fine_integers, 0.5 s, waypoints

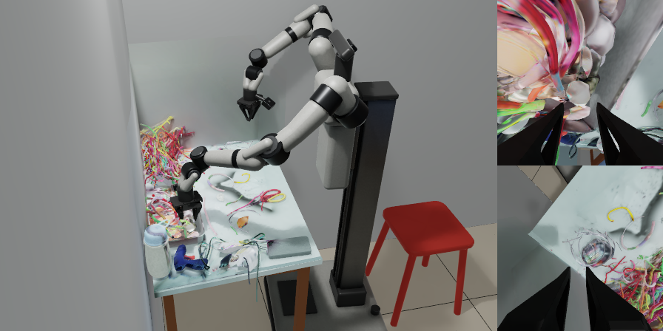R 266 -314 215, 0 0 -100, 61 79 0, 21. L 530 131 61, -4 9 -100, -94 -35 0, 44. Camera 453 1585 1280, -8 -82 -56, -100 9 0
26644,-31446,21548,10136,29714,-29,2053,53049,13124,6128,-25332,17589,1258,4425

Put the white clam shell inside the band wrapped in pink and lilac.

26644,-31446,21548,10133,29720,-33,2152,53328,13281,3152,-25899,16937,1142,4452
